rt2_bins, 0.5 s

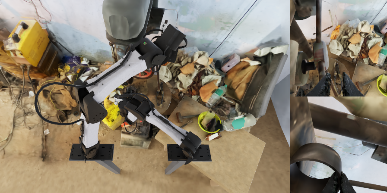R 445 85 380, 99 -14 -1, 4 24 97, 5. L 372 -115 826, 79 -22 -58, -27 -96 -1, 16. Camera -169 -23 1338, 51 0 -86, 1 -100 0

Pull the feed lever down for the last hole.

0 127 123 128 178 124 127 255 128 128 128 128 128 128 213
